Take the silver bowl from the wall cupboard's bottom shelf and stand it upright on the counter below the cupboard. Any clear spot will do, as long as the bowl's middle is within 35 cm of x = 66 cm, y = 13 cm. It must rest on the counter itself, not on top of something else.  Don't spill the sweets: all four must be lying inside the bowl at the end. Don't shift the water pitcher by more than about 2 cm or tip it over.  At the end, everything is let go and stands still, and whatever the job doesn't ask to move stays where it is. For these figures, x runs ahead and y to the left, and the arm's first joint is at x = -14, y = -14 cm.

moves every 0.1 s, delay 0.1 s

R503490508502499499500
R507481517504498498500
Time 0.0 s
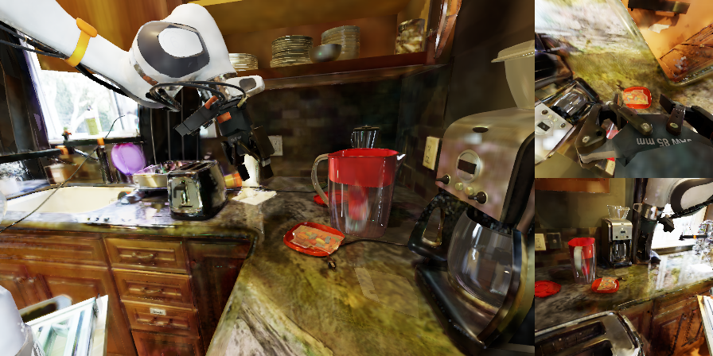C516 R494531368530595494438524575084e381440300

R512464530508495496493
R517452542511493494493
R520442551515490493489
R522437556517488492495
R524434557519487491491
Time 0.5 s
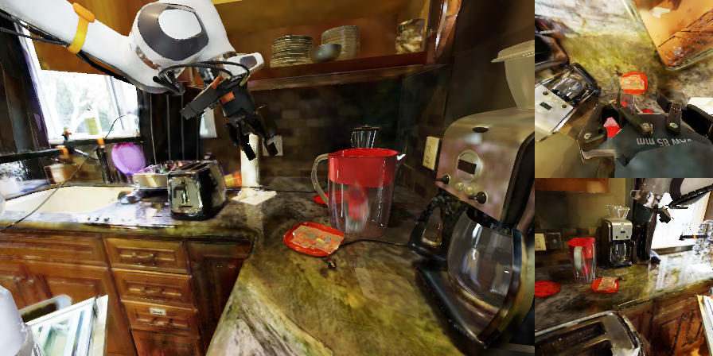C516 R498517379537593506435521573074e382440299

R526434558521486490495
R526435558522485489490
R527436558522485489495
R526437558522485489491
R526437558522485488495
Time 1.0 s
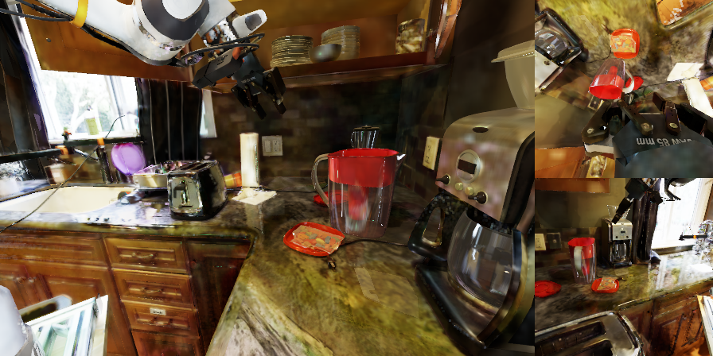C516 R506493399547581536426513566061e386440298

R527437558522484488491
R527437557522484487495
R528436558521485487491
R529435558521485487495
R530433560521486487492
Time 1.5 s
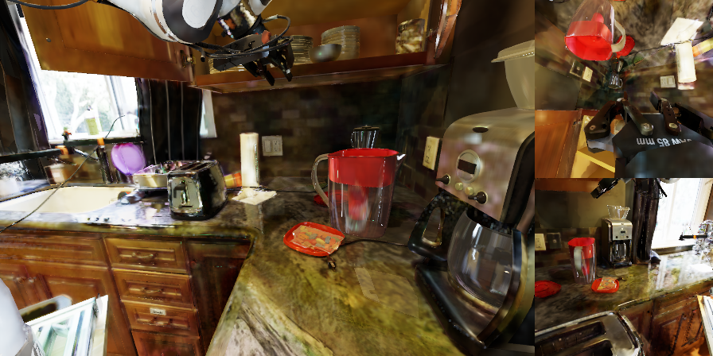C516 R513470418547559566416507554048e396439299

R531432562520487486500
R532431563519488486500
R532431565518489486500
R533430566516490486500
R532431568515490487500
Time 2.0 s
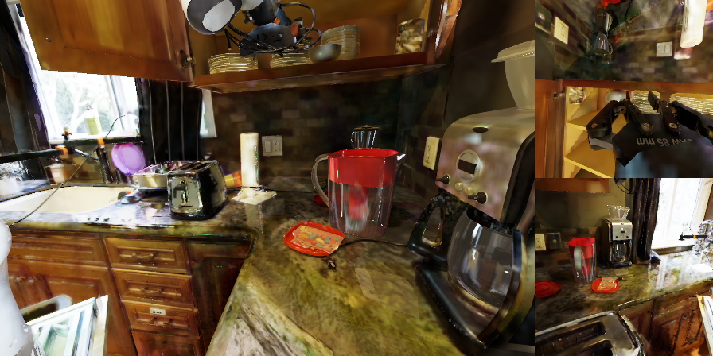C516 R520450436542535584410505543042e407440308

R531432569510493490500
R531435569505496492500
R529443565502498494500
R528453560501499497500
R526467548
